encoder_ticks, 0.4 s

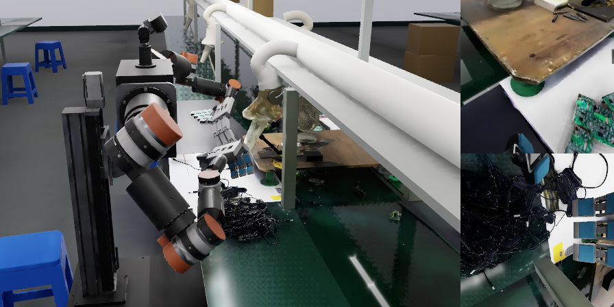R joints 130 -66 3 110 -52 -17 -107, 273 -84 114, 29 -1 -96, -77 -59 -23, 53, tips -101 -59 140, -108 -125 141, -84 -144 139, -57 -160 136. L joints -143 -33 -27 49 -135 -112 -21, 373 514 79, 64 -2 -77, -1 -100 1, 137, tips -103 38 147, -153 199 131, -123 215 130, -91 227 130. Camera 42 -1768 838, 13 93 -34, 99 -14 0
3525,1293,2087,3299,1459,1859,828,53,-101,-59,140,-108,-125,141,-84,-144,139,-57,-160,136,418,1676,1739,2601,513,772,1805,137,-103,38,147,-153,199,131,-123,215,130,-91,227,130

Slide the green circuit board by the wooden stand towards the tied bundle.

3525,1293,2087,3299,1459,1859,828,54,-100,-59,140,-108,-124,141,-83,-144,139,-56,-159,135,424,1686,1737,2602,506,784,1806,140,-103,38,147,-153,199,131,-123,215,131,-90,227,131
